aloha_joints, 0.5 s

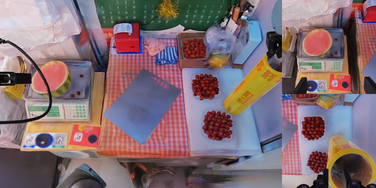R joints -88 -86 -79 -105 91 2, 457 -414 421, 2 0 -100, 0 -100 0, 26. L joints -46 -54 -109 -86 71 40, 377 363 423, 49 -1 -87, 0 -100 1, 88. Camera 73 4 955, 43 -1 -90, -1 -100 0
[-0.798, -0.941, -1.910, -1.493, 1.241, 0.706, 1.00, -1.528, -1.506, -1.386, -1.828, 1.591, 0.040, 0.29]

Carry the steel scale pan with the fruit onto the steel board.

[-0.798, -0.941, -1.910, -1.493, 1.241, 0.706, 1.00, -1.523, -1.536, -1.272, -1.912, 1.591, 0.044, 0.29]
